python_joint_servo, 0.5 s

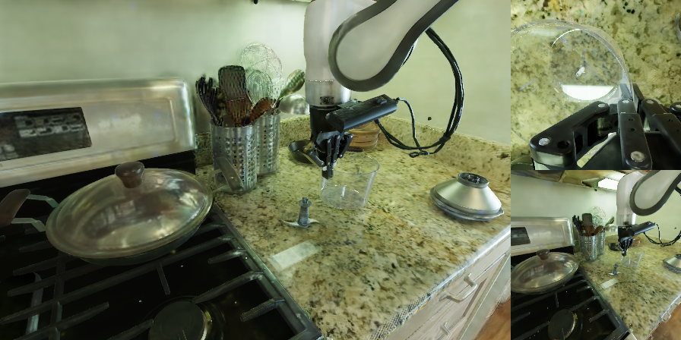R joints -2 24 16 -114 -21 134 27, 587 106 91, 0 -15 -99, 0 99 -15, 6. Camera 197 504 366, 79 -42 -45, -47 -88 0
arm.servo_j([-0.041, 0.411, 0.278, -1.995, -0.363, 2.337, 0.470])
arm.gripper.move(0.006)

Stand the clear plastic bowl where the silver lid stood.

arm.servo_j([-0.087, 0.329, 0.286, -2.022, -0.324, 2.295, 0.402])
arm.gripper.move(0.000)
